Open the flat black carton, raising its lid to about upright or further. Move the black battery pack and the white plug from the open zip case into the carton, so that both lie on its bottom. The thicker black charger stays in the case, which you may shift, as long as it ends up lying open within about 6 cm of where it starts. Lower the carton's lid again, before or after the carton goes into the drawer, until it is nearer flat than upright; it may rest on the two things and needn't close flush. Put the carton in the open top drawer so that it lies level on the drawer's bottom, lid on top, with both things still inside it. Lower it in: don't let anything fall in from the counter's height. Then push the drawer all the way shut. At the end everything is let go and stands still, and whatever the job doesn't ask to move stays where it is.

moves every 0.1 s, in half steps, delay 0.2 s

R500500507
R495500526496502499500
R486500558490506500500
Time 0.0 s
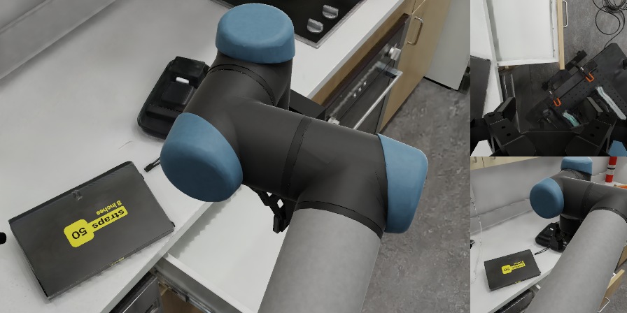C551 R508664359501600499576498436085

R476506595486510499500
R457516633480514497500
R435534669475516493500
R404558699470518490500
R371588716469520484500
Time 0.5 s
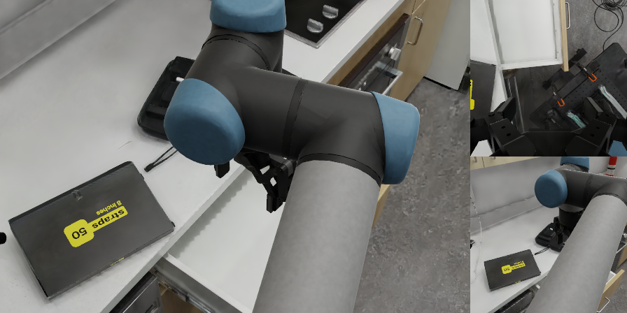C551 R505664369501600494574495433085

R391580671475516486500
R363606670476516482500
R337632665476516479500
R366612627481512483500
R339638626481512478500
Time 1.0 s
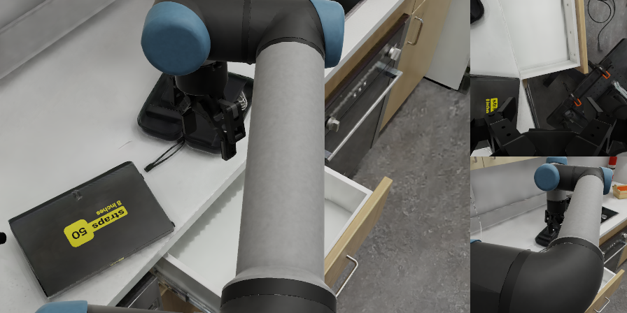C551 R490674397506598480567481428085

R323656614482512474500
R356628584486508479500
R343642574487508478500
R347644559490508477500
R355640546491506478500
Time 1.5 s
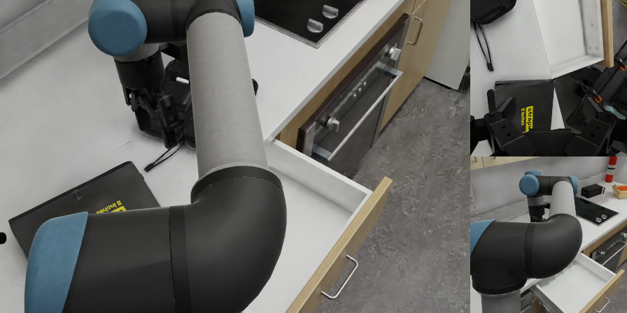C551 R466694416515594471559467426085

R380618532493506482500
R418584518495504486500
R451552508496502492500
R475530503
R487516500
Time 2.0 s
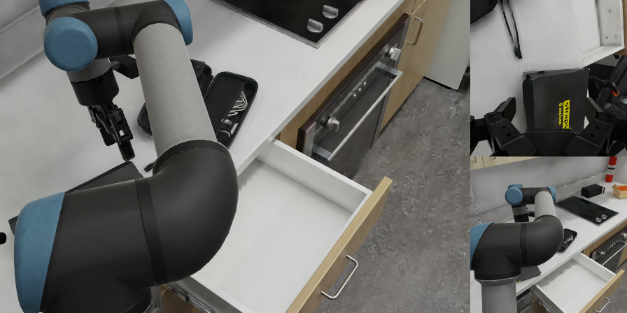C551 R447711423523591466553459426085

R496510499
R498508499
R498506499
R500504497
hold
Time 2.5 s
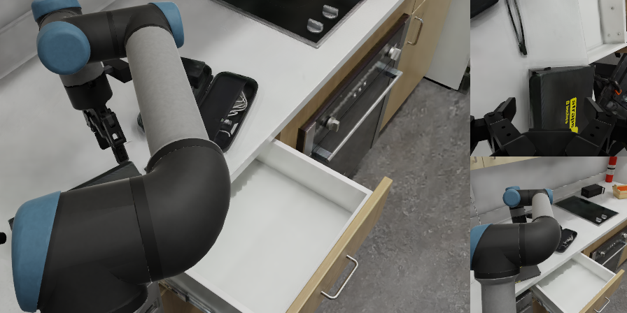C551 R445714424524591466552458426085

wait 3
R504510495
R506522492
R510530487
R511534486
R512536484
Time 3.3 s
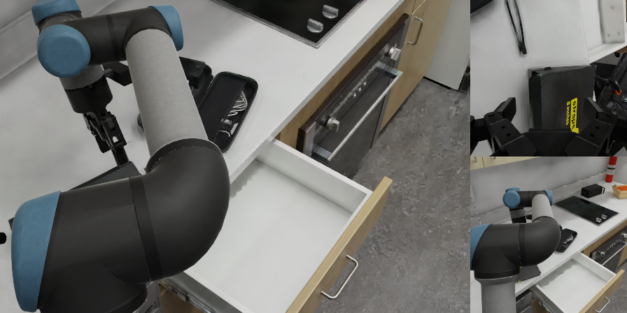C551 R445716423525590465552457426085

R513538482
R513538482
R511530486
R513526482
R517524481
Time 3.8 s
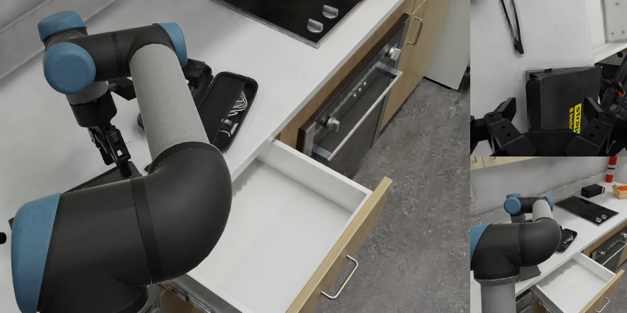C551 R446722420525590465552457426085

R517520481
R517506481
R516494482
R515474484
R515460484
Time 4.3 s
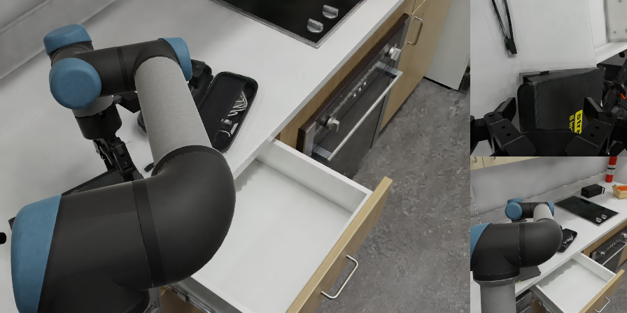C551 R448727417525590465552457426085

R518446483
R519438482
R521432476
R523426473
R527422468
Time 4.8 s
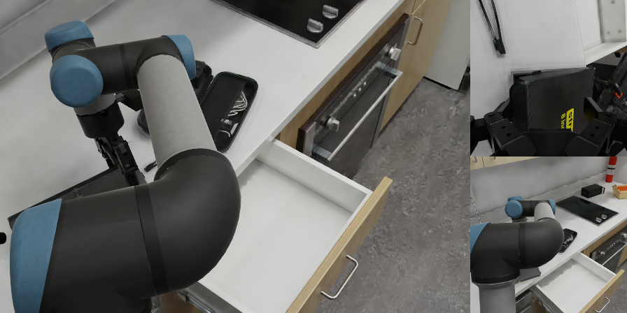C551 R450722415525590465552457426085

R532418461
R537416451506498505500
R545412441511498508500
R544426443516498509500
R540440447517500511500
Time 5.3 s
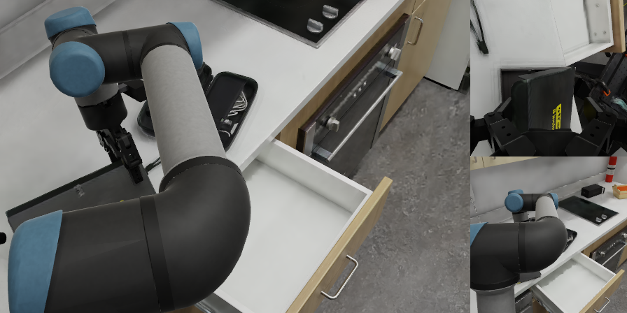C551 R454711410524591465553458426085

R534454455517500511500
R530462460516500512500
R528466463514500511500
R527470465514500511500
R525472467514500511500
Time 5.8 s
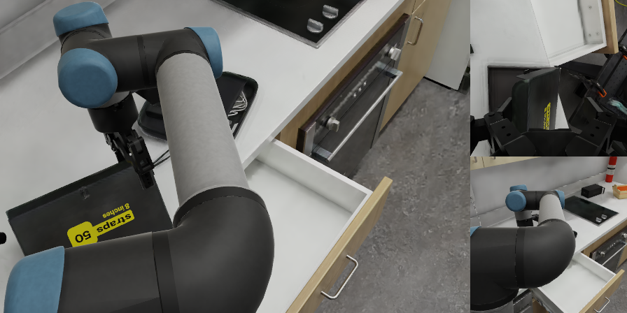C551 R460703402520594473555466424085

R525476467514500511500
R527478465514500511500
R528480463514500511500
R528482463514500511500
R529482462516500509500
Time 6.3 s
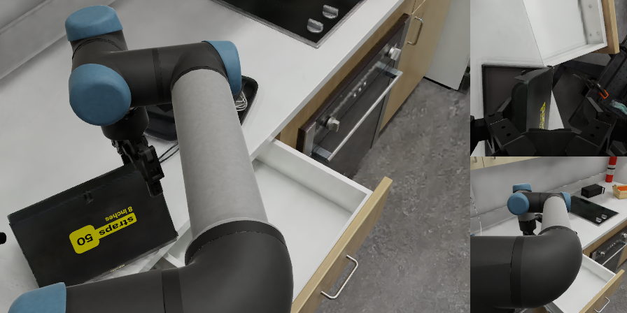C551 R464700397515597479557474422085

R527484461516500509500
R527484461516500509500
R523486467511500508500
R524490468511500508500
R524492468511500508500
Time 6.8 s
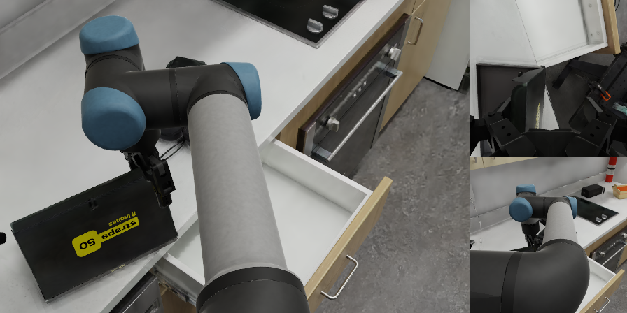C551 R468698391510598486558482420085

R525494467513500510500
R528496463513500510500
R529496462514502511500
R529496462514502511500
R529498462516500509500
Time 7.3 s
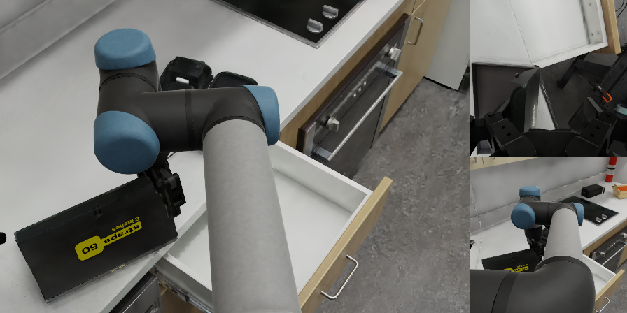C551 R471697386506599491558489420085

R524498468514500508500
R524480485511500506482
R524462501506500505482
R525444514503500502482
R527434523
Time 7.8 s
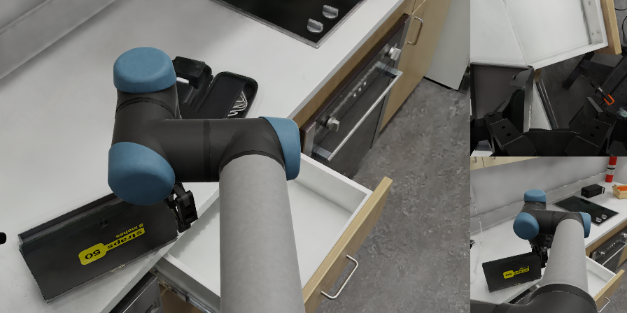C551 R475697381502600497559497419085

R529426527
R530424530
R522440524
R515458516
R509474512
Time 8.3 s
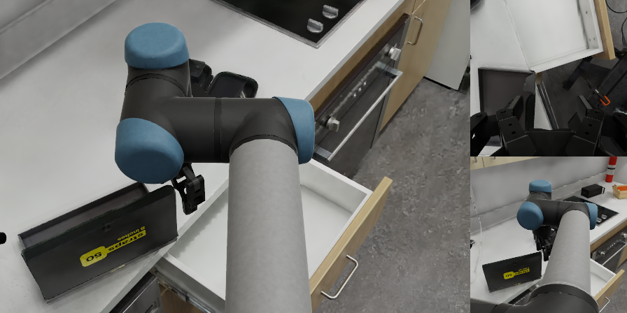C551 R479688384501600498559498419067

R505486506
R504492505
R502494504
R500496503
hold
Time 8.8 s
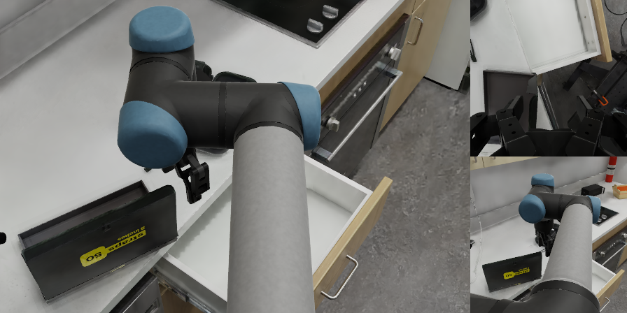C551 R481684386501600498559498419067

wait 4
R500500510
R499496537500494500500
R495492579500486500500
R491490631500478500500
R487494683502468501500
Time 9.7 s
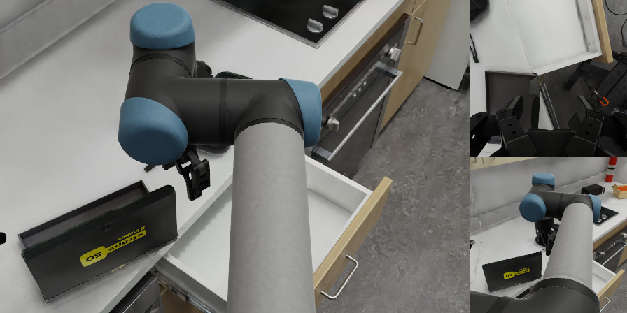C551 R481684387501600498559498419067

R481508729502460501500
R476528766502452501500
R479530713500462500500
R474552729500458500500
R470578738500456500500
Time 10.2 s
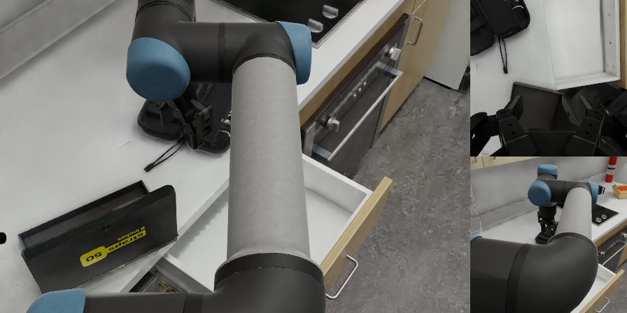C551 R479683415501600499572499430067

R474568689500464500500
R469592703502460501500
R465616705502458501500
R460640711502456501500
R467616666500464500500
